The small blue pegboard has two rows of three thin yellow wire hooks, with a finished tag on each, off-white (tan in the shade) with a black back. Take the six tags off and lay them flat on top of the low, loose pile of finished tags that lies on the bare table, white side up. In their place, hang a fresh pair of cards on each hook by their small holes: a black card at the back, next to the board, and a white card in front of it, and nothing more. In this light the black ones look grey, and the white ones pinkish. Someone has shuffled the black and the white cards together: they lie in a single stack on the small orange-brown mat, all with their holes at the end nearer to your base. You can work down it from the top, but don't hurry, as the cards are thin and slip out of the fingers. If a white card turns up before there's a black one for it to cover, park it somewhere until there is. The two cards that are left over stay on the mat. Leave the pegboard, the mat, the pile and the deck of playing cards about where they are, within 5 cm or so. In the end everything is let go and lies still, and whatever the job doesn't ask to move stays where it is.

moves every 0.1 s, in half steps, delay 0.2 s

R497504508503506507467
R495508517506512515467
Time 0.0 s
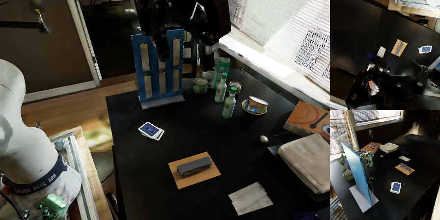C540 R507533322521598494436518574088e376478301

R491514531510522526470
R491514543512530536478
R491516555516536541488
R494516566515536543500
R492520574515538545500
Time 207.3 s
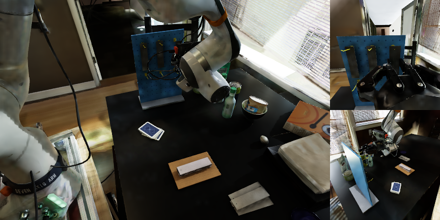C540 R513579452470500595595500530030e467489342

R510496473
R507496481
R502496490
R499496492
R499496496
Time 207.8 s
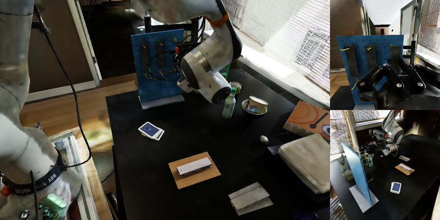C540 R514579451471500596596500529030e467489342

R496496499
R496498499
hold
R501498496
R503498494
R503498494
R503498494
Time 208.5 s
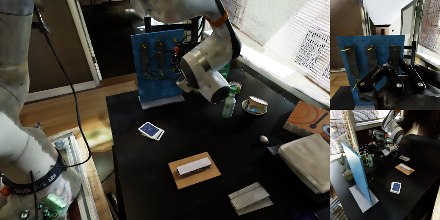C540 R513579452470500595595500530030e467489342

R503498494
R503498494
R503498494
R503498494
R501498496
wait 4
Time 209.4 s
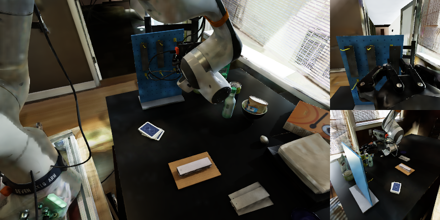C540 R514579451471500596596500529030e467489342

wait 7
R500500502
R499500504
R499500506
R499500508
R499500508
R496500510
R496500512
R496500514
R498500514
R498500514
R500500514
R499502516
R499504516
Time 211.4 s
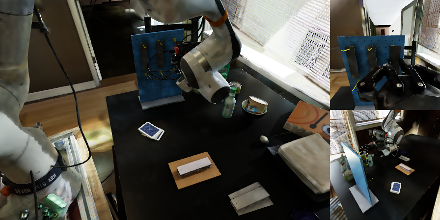C540 R513579452470499595595500530030e467489342

R499504518
R501506520
R503506519
R503506519
R503506519
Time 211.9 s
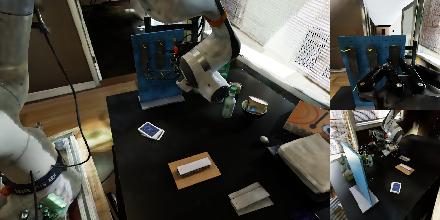C540 R512579452469499595595500531030e467489342

R503506519
R503506519
R503506519
R502506514
R505506507
R507502497
R509502493
R507500493
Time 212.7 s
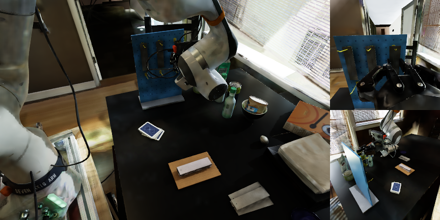C540 R512579455470500595595500530030e467490343

R507500493
R505498493
R503498494
R501498496
hold
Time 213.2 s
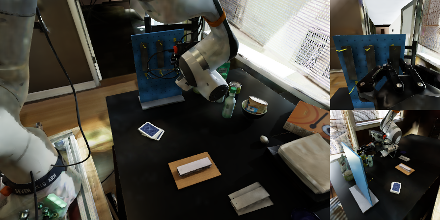C540 R512579455470500596596500530030e468490343

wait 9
R502502500
R503504505500504500490
R500504512
R499506518
R496506526
R495506532
R492506537
R489508541
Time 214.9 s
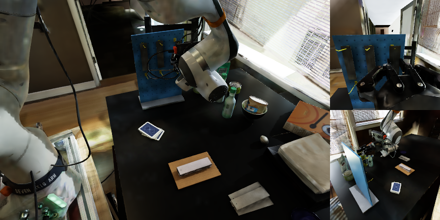C540 R513579455471499596596500529030e468490343

R488508541496500499490
R488508541
R488508539498498498490
R488506535
R491506531
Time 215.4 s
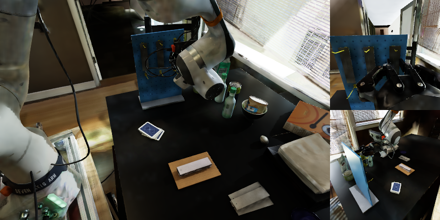C540 R511579458471499596596500529030e467490344

R494506527
R496506526
R496506524
R497506522498498500514
R498506514498498500511
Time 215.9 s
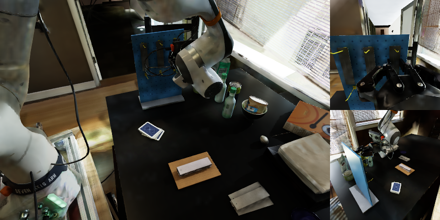C540 R510579460471499596596500529030e467491345

R501506506498500500511
R504504499500500502506
R503502494
R503500494
R501498494
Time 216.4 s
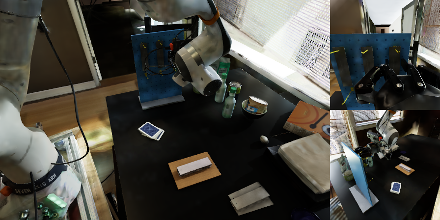C540 R509580463470500595595499530042e468492346

R501498494
R501496494
R501496496
R498496498
R500498488500500502520
R501496480500500500520
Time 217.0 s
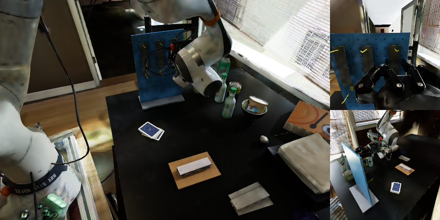C540 R510580463471500596596499529042e468492346

R506498460500498500518
R509498445500498500509
R507502428495492493500
R503508417492486487500
R496512410486476475500
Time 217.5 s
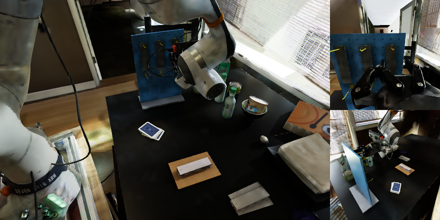C540 R513580459472499596596499528062e469492345

R494514408483472469500
R494518408480468462500
R495522406480466458500
R492514434487474468500
R493518432489474470500
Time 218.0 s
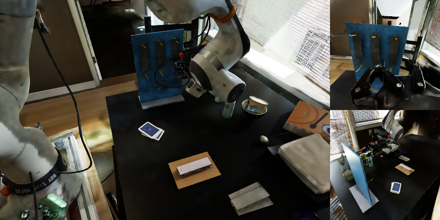C540 R515585443460513591591490541062e469490341

R490526425487472468500
R490522436490476472500
R493524428489474470500
R492526422487472468500
R493522430490476472500
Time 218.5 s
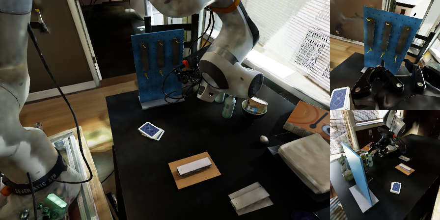C540 R516590430452529583581479554062e468489339

R493524426489474470500
R495530418487472468500
R493528428488474472500
R496532424487474470500
R497536418485474465500
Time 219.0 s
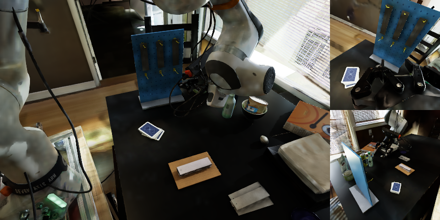C540 R516596417447543573569472567062e467488338

R497534429487476468500
R494536424487476468500
R491540418485472465500
R488536425487474470500
R486536421485474467500
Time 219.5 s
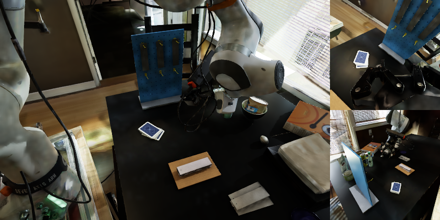C540 R518603404446557562555468577062e466486336

R487540417485472465500
R487534427487474468500
R486536423485472467500
R487538417483470465500
R487532427487474470500
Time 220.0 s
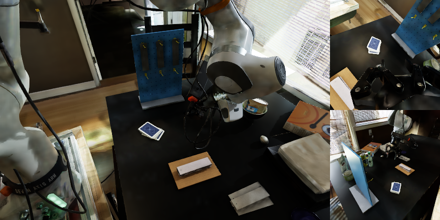C540 R518611391449571550538467586062e463484336

R486534425485472467500
R487538419483470465500
R487530431487472470500
R485532429487470470500
R488536423485468467500
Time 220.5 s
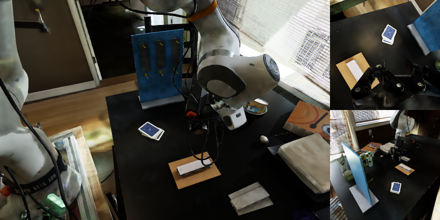C540 R519619378457583536521471593062e460482335

R488528437486472472500
R486530435485470469500
R487534429483466465500
R488540425482462461500
R486544423480460458500
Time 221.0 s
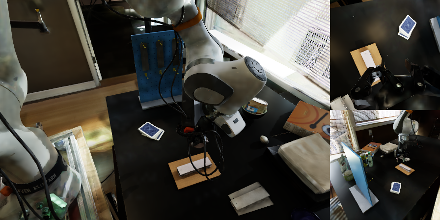C540 R519627366468592523504477597062e458481336

R487544431480460458500
R487542439480460460500
R486524459486468472500
R489524470487470478500
R496526475489474480500
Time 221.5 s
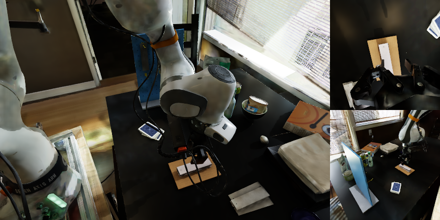C540 R519637353489599507483491598062e457480337

R499526478491476482500
R496528485492480489500
R496526489495484493500
R499524494497486495500
R501522496499488496500
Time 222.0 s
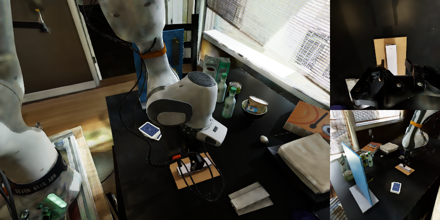C540 R518642350498600501474498597062e458481339

R500518498498488498500
R502518502498490498500
R504518503500490498500
R505516505500490498500
R505510505500490498500
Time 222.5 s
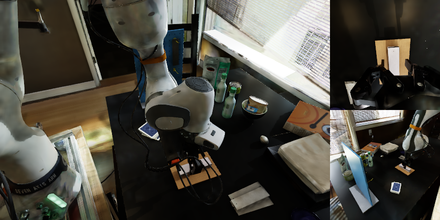C540 R517645349498600500473500596062e461484340

R507506505501490496500
R507504505501490496500
R505502505500490498500
R503502505500490498500
R504502503500492498500
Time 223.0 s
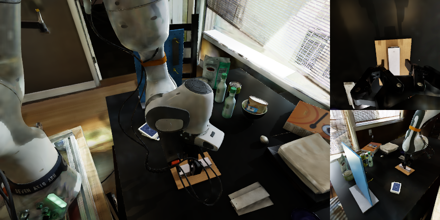C540 R517647349499600499472500596062e462485341

R504500503
hold
hold
hold
hold
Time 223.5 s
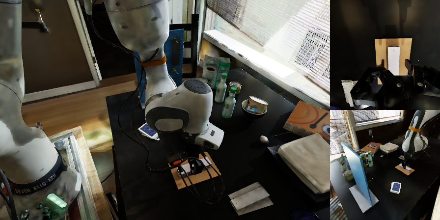C540 R518647349500600499469500595062e462485341

hold
R500500498
R501500496
R501500496500500500482
R500500498500500500482
R500500498500500500485
R500500500500500500494
hold
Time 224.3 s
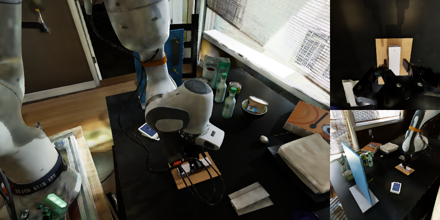C540 R518647349500600499469500595047e462485341

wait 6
R500500500500500500492
R500500500500500500492
R500500500500500500494
hold
hold
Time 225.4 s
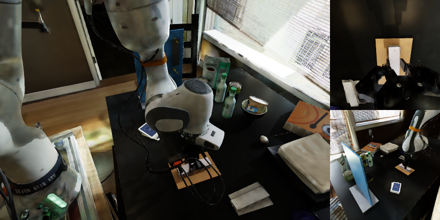C540 R518647349500600499469500595035e462485341

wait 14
R500500500500500500490
R500500500500500500490
R500500500500500500492
hold
hold
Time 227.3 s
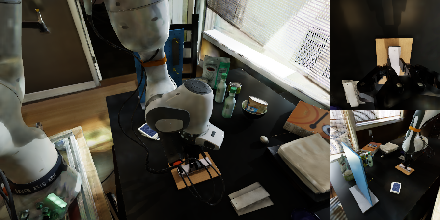C540 R518647349500600499469500595030e462485341

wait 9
R500496500500500500470
R500490500
R500478500
R500464500
R493450507505506507490
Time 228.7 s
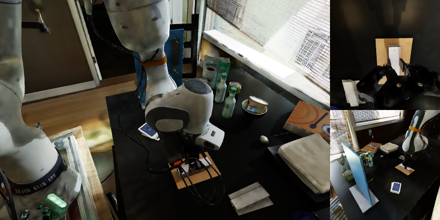C540 R518647349500600500469500595030e462485341

R486440514508512515490
R475432528514522527490
R473426540517530533490
R469424556520534538490
R465424565522536540490
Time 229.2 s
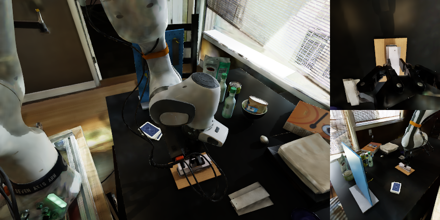C540 R517641351493600503472495596030e458481338

R462424575522536542490
R459426583522536542490
R456426588522536542490
R455424594522538542490
R452422598522538542490
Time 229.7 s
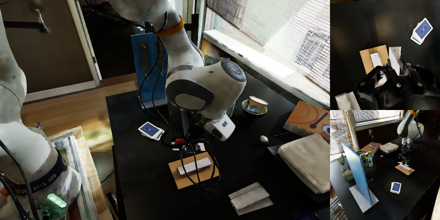C540 R512629361472594518494479598030e454478335

R452420600522538542490
R451418602522536542490
R451418604522536542490
R451418606521536544490
R451416608519536544490
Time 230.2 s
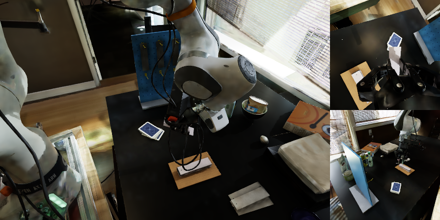C540 R504618378455581537520468593030e453477334

R451416608519536544490
R451416608519536544490
R454418600520534542490
R455422594518532539490
R462434573515526533490
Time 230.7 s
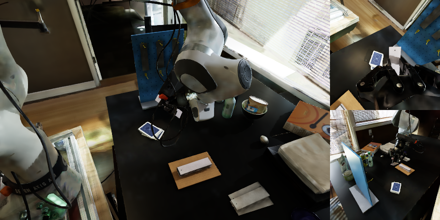C540 R496606397447563557546465582030e452477334

R460436571515526533490
R458434574514528537490
R462440563513524532490
R459438566513526532490
R457434570514528537490
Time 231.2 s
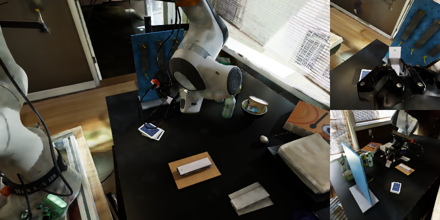C540 R491597411446547570564468570030e452477335

R463442557513524530490
R460442560513526532490
R459438566516528537490
R466446551511522530490
R466448551513522532490
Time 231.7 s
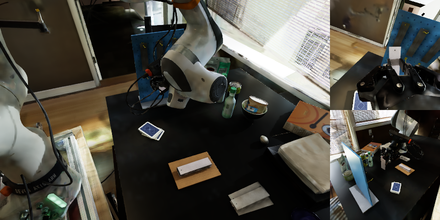C540 R486590422450531581578474557030e451476336

R468448550513524532490
R470450546511522530490
R469456542511520530490
R474458538511520530490
R476460535510518528490
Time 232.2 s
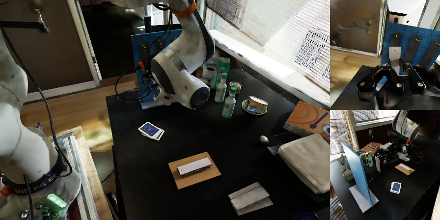C540 R482585431458516589588483545030e450476337

R479464529508516526490
R482468522507512519490
R485470520507510517490
R487470520507510517490
R486470522507510517490
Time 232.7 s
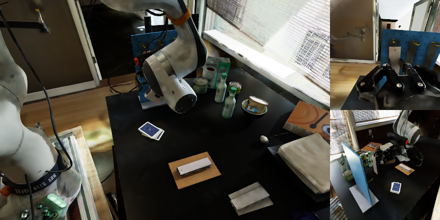C540 R480582436464507593593491536030e450476338

R484472524507510519490
R484476522505510517490
R487478516504506515490
R490480511502504511490
R493480509502504511490
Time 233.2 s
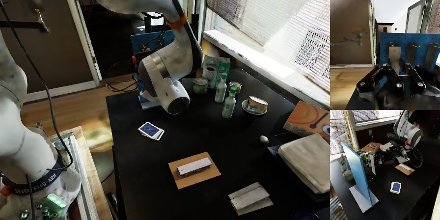C540 R479580439469502595595496531030e449476338

R493480507503504509490
R493480507503504509490
R491484505501502506490
R494486501
R498490500
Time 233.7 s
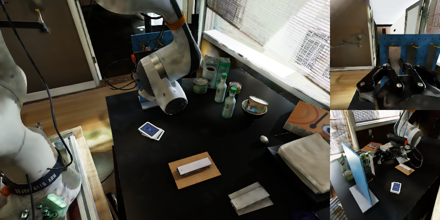C540 R478579440470500595595498530030e449476339

R501494496
R503498496
hold
hold
hold
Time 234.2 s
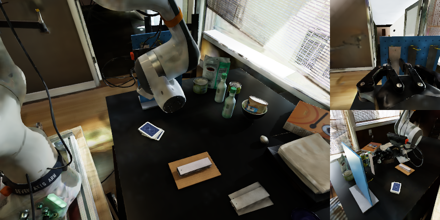C540 R478578440470500596596500530030e447475339

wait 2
R500502502
R501502504
R501502506
R501502508
R501502508
R500502510
R502502511
R502504511
